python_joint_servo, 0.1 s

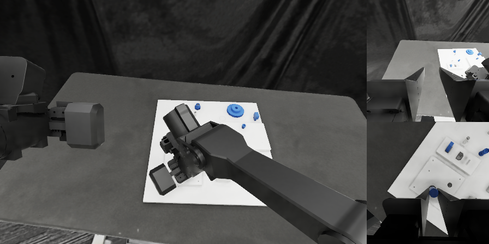R joints 38 119 90 -41 0 0, 375 43 55, 28 22 -93, 61 -79 0, 13. L joints 0 69 73 -44 0 -1, 351 249 283, 77 0 -63, 1 -100 1, 30. Camera 143 35 547, 62 3 -78, 8 -100 2
right.servo_j([0.662, 2.073, 1.576, -0.710, 0.004, 0.003])
right.gripper.move(0.013)
left.servo_j([0.001, 1.200, 1.274, -0.759, 0.004, -0.014])
left.gripper.move(0.030)

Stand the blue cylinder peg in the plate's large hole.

right.servo_j([0.662, 2.079, 1.567, -0.700, 0.004, 0.005])
right.gripper.move(0.007)
